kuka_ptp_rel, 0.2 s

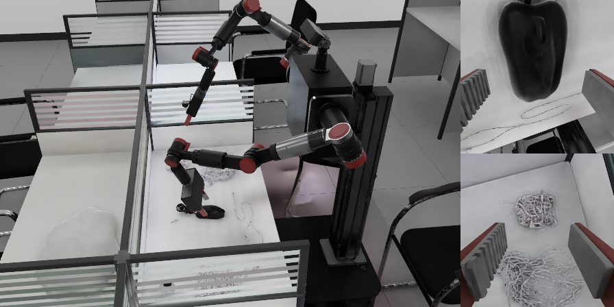R joints 34 94 -49 -76 116 52 79, 495 -216 246, 40 -10 -91, -26 -97 -1, 46. L joints -148 -111 111 -24 -28 99 -17, 450 142 58, -38 -20 -90, -15 -95 27, 70. Camera 500 1558 1275, -9 -82 -56, -99 11 0

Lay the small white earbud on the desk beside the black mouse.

R: GRIP(46.3)
L: PTP_REL {A1 1.48, A2 -1.49, A3 -8.06, A4 -9.08, A5 10.87, A6 4.87, A7 -4.01}
L: GRIP(62.9)
